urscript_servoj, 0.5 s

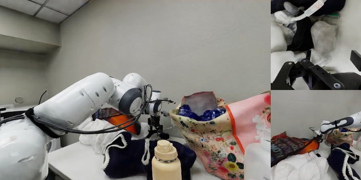R joints -14 59 29 -65 -17 132 -152, 822 99 75, 22 22 -95, -32 -90 -28, 79. Camera -74 -425 437, 79 61 -2, 61 -79 -6
servoj([-0.2476, 1.0251, 0.5127, -1.1307, -0.2944, 2.2953, -2.6470])
rq_move(28)

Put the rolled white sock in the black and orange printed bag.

servoj([-0.1906, 1.1508, 0.4841, -0.9972, -0.4010, 2.2882, -2.5943])
rq_move(26)
